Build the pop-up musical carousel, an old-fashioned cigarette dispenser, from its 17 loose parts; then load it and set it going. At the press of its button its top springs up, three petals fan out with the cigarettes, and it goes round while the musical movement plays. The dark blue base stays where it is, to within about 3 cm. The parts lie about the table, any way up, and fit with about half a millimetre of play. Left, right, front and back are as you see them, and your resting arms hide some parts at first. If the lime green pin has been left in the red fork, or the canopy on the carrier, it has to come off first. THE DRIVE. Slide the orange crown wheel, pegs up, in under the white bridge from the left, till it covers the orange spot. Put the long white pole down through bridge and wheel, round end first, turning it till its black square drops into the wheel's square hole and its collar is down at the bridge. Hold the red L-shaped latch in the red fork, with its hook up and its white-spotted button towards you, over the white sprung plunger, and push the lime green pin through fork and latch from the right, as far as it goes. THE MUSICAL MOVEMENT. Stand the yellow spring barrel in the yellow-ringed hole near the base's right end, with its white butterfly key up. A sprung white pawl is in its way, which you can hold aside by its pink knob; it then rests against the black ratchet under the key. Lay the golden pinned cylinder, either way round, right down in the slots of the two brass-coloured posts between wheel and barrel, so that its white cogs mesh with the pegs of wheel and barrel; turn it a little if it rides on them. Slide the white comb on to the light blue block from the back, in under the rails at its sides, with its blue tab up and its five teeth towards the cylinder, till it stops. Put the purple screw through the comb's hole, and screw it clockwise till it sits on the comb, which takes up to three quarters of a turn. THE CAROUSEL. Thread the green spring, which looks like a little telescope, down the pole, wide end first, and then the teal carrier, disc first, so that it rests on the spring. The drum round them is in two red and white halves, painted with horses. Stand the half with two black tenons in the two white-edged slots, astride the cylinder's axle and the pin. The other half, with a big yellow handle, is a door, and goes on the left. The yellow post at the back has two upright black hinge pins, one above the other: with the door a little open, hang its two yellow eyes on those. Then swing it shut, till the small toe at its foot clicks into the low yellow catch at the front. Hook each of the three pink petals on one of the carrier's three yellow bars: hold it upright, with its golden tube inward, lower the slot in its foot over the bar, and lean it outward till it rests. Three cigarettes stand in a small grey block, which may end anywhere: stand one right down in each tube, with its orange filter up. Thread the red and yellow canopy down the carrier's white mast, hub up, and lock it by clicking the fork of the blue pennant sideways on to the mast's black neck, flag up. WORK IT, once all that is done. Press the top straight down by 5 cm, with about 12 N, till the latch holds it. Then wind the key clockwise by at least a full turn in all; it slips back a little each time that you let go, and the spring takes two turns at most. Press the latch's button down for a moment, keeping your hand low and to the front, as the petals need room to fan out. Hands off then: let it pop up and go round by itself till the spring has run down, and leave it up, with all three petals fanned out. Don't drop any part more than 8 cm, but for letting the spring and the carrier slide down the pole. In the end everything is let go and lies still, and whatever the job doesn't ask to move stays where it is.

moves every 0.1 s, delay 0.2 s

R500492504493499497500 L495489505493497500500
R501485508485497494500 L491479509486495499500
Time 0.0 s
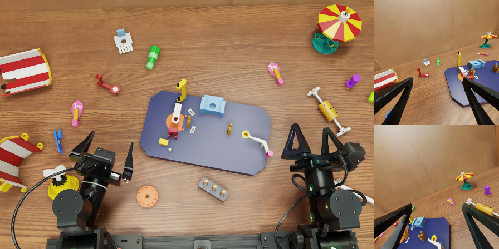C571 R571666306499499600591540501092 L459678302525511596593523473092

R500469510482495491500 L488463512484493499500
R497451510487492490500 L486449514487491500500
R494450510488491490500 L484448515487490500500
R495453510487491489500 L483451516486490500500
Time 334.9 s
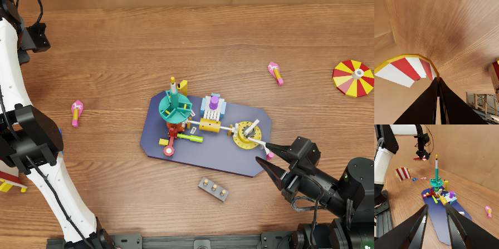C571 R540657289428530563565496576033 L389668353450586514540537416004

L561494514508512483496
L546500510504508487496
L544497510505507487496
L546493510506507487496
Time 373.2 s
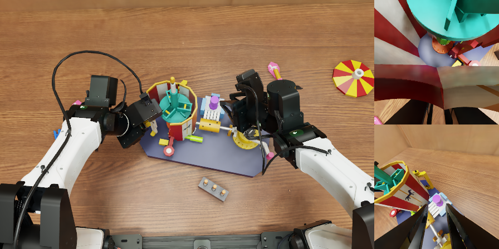C571 R527687332442556559578519560033 L473701317542588522546500411013

L504493504503500498500
L508494504504499497500
L509494501504496497500
L511496495502494497500
L512498490500491498500
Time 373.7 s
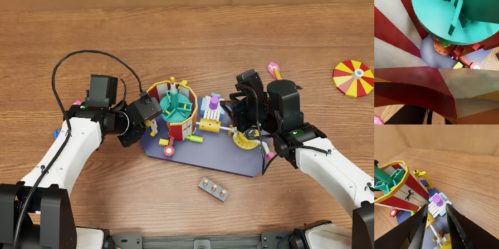C571 R527687332442556559578519560033 L474700318543587526548503412013

L512499490499488499500
L510500490499486500500
L509501491499485500500
L508501492499484500500
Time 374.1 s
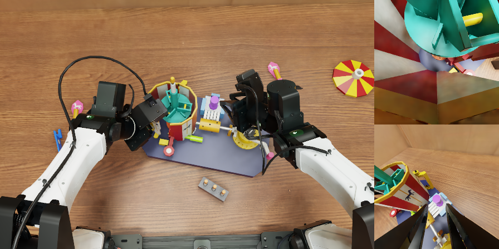C571 R527687332442556559578519560033 L479699315542586530555502416013

L507502493499485501500
L504502495499487501500
L503502496500489501500
L505502494500490500500
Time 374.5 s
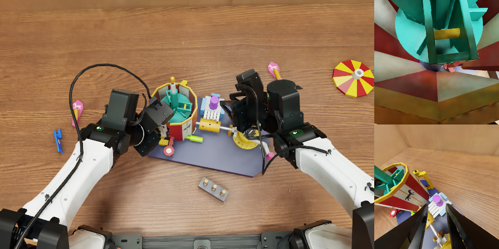C571 R527687332442556559578519560033 L482699313537586535565502424013

L506502494499492499500
L507502493499492499500
L507502494499492499500
L506501494499494500500
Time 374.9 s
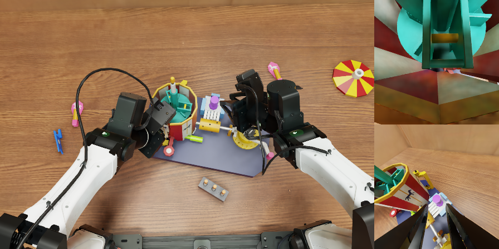C571 R527687332442556559578519560033 L483699313534586539572503431013

L502501496500496500500
L503501496
L503501496
L503501496
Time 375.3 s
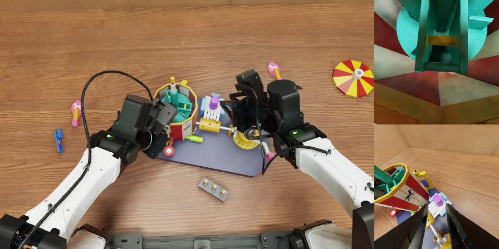C571 R527687332442556559578519560033 L484699313531586540576503435013

L503501496
L503501496
L503501496
L503501496
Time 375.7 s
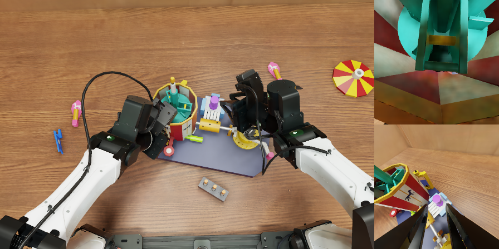C571 R527687332442556559578519560033 L484699313531586541576504435013

L503502496
L503502496
L502501496
L502501496
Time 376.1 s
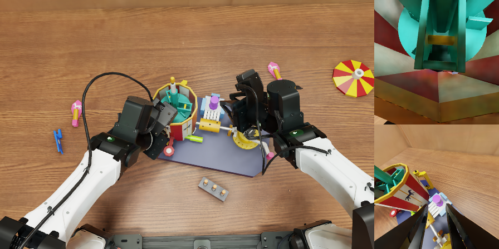C571 R527687332442556559578519560033 L484699312530585542576505435013

L502502497498501499512
L502501497498501499512
L501501498498501499506
hold
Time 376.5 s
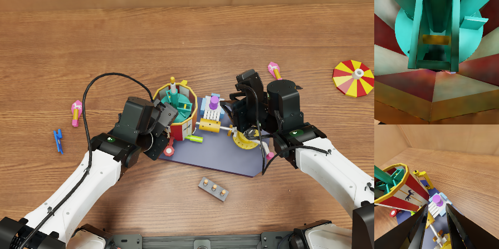C571 R527687332442556559578519560033 L485699312532586541575503434024

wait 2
R509500505500503498500 L496495499
R516501511499506497500 L494489497
R528503520499510494500 L494484494
R538503527500513492500 L495479497
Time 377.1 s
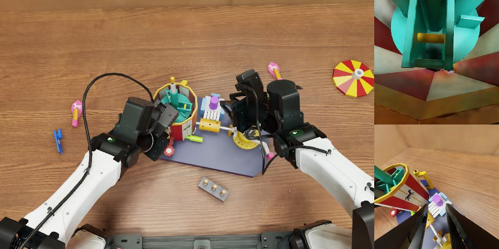C571 R527687331442557558578519559033 L484699310532586539575502434024

R532503522500511492500 L498481502504500499500
R534505521500510491500 L499479504504500499500
R537506522500511491500 L499478504504500499500
R541507523500512490500 L499476504505501498500
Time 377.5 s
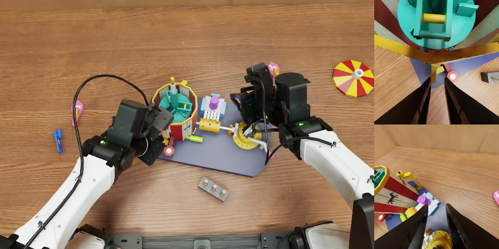C571 R536688337451561562585516551033 L482697307531588537576501435025

R544510521499512490509 L498473504506500497500
R546512520499512489509 L495470505508499498500
R544512518499512490505 L493469507508498498500
R543515515498511490505 L489462503511496495500
